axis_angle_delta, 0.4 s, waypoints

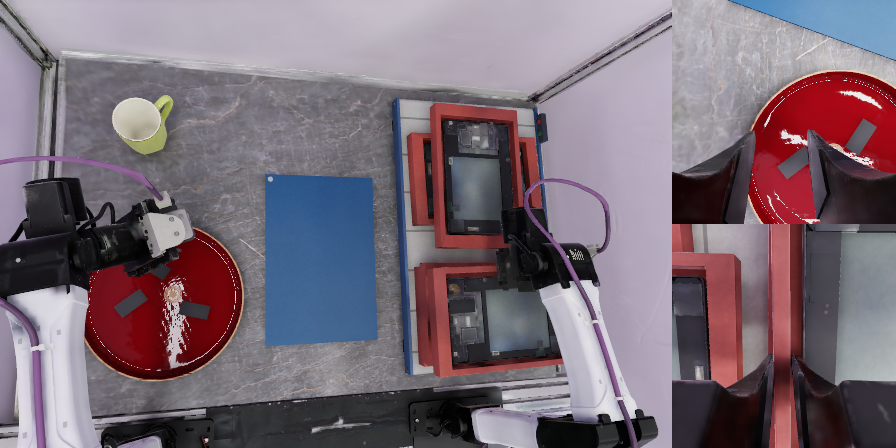R 325 -375 142, 0 -63 -78, -100 -3 2, 13. L 376 276 175, 26 -71 -65, -94 -35 1, 40. Camera 307 171 900, 13 -23 -96, -1 -97 23

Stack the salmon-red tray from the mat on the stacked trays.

right position: 0.9 -0.9 -1.5; rotation: -0.85 -0.02 -0.53 2.4; gripper: 0.0
left position: 0.0 0.0 0.0; rotation: 0.46 -0.14 0.88 0.1; gripper: 4.0
